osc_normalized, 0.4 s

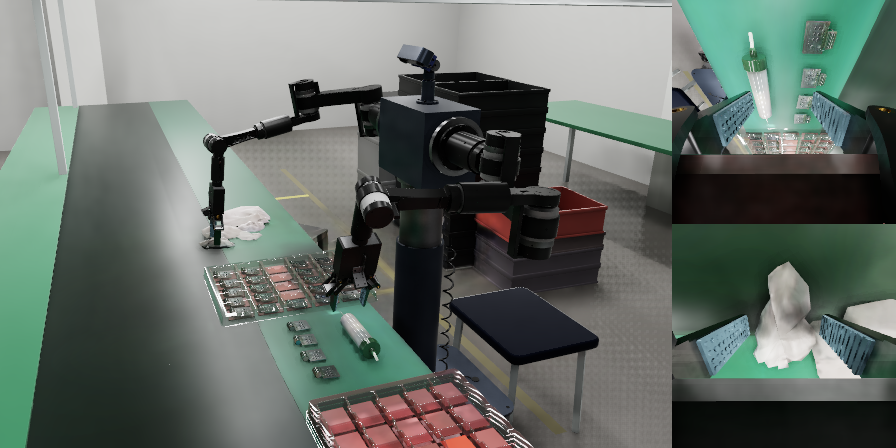R 592 -463 26, 10 0 -99, 0 -100 0, 77. L 418 421 163, -1 -35 -94, 100 -1 0, 67. Camera 914 1670 859, -33 -88 -34, -94 35 0

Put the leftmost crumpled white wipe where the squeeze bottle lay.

[0.002, 0.013, -0.023, 0.000, 0.000, 0.000, -0.87, 0.000, 0.000, 0.000, 0.000, 0.000, 0.000, -0.61]
